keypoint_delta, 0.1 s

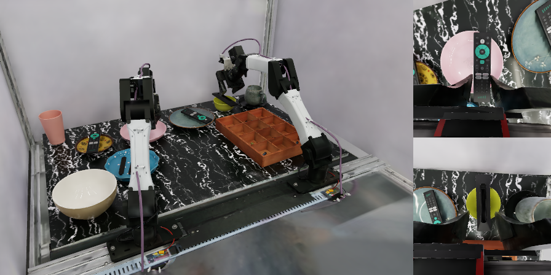R 100 597 1459, -37 69 62, 86 0 51, 65. L -242 623 1201, -10 78 62, 98 -3 19, 44. Camera 705, 0 51 86, 100 0 0

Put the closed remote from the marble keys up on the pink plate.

R499497500499500499499500500 L498507499487506491515503499
